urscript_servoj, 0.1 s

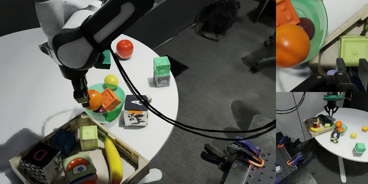R joints -10 34 15 -101 -18 127 -23, 638 17 171, -9 -11 -99, -61 79 -3, 22. Camera 149 545 830, 38 -64 -66, -86 -51 0
servoj([-0.1697, 0.5856, 0.2557, -1.7560, -0.3062, 2.2165, -0.3931])
rq_move(192)

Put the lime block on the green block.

servoj([-0.0902, 0.7270, 0.2368, -1.5819, -0.3325, 2.0908, -0.3492])
rq_move(72)
